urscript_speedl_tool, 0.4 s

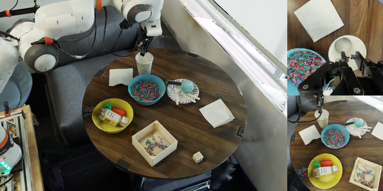R 1 860 999, -12 99 5, 49 1 87, 25. Camera 1010, 0 76 64, 100 0 0

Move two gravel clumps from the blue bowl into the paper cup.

speedl(in_tool([-0.007, 0.000, 0.040, 0.00, 0.00, 0.00]), a=5)
rq_move(255)
